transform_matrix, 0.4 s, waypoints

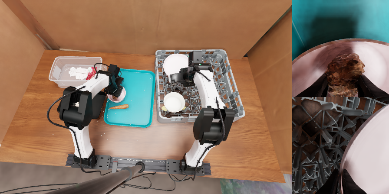R 470 -231 153, 37 8 -93, 90 23 37, 4. L 409 175 28, 7 -3 -100, -29 -96 0, 35. Camera 35 -36 872, 40 2 -92, 6 -100 1
right matrix: -0.243 0.898 0.366 0.470 0.970 0.230 0.080 -0.231 -0.012 0.375 -0.927 0.153; gripper: 0.004
left matrix: 0.954 -0.292 0.071 0.409 -0.291 -0.956 -0.026 0.175 0.075 0.004 -0.997 0.028; gripper: 0.035

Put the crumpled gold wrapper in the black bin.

right matrix: -0.244 0.913 0.328 0.470 0.970 0.229 0.084 -0.238 0.002 0.339 -0.941 0.117; gripper: 0.000
left matrix: 0.956 -0.289 0.056 0.408 -0.288 -0.957 -0.024 0.176 0.061 0.007 -0.998 0.052; gripper: 0.016
